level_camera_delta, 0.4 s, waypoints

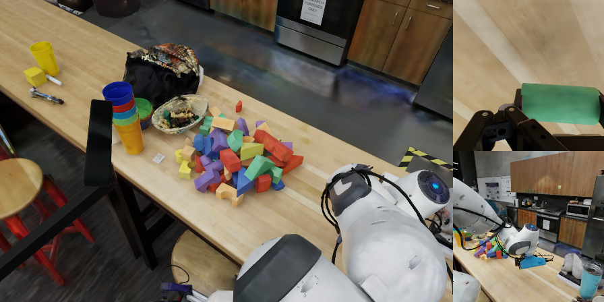R 342 819 480, -12 95 30, -95 -2 -32, 72. Camera 883, 0 73 68, 100 0 0

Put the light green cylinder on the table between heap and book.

R535525473497497497461
